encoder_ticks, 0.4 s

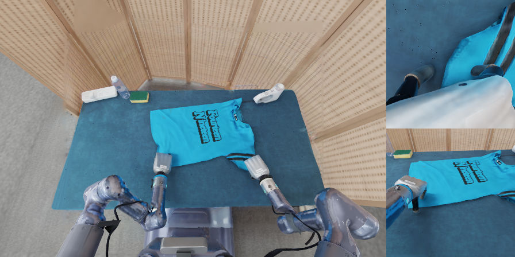R joints 44 -82 -24 -90 -53 73 -34, 334 -320 19, 0 -1 -100, 97 24 0, 53, tips 13 84 135, 4 130 153, -5 80 82, -21 79 76, -36 78 70. L joints -75 -114 -1 -94 -1 97 57, 344 124 20, 1 0 -100, 100 0 1, 54, tips -9 84 135, 3 132 153, 12 75 84, 26 81 77, 40 82 66. Camera 227 -18 859, 37 0 -93, 2 -100 1
2547,1118,1774,1021,1442,2879,1662,53,13,84,135,4,130,153,-5,80,82,-21,79,76,-36,78,70,1199,749,2039,978,2040,3151,2699,54,-9,84,135,3,132,153,12,75,84,26,81,77,40,82,66

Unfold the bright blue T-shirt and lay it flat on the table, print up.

2540,1097,1773,1056,1442,2873,1672,60,13,84,135,4,130,153,-5,80,82,-21,79,76,-36,78,70,1205,729,2046,1011,2044,3136,2696,60,-9,84,134,3,132,153,12,75,84,26,81,77,40,82,66
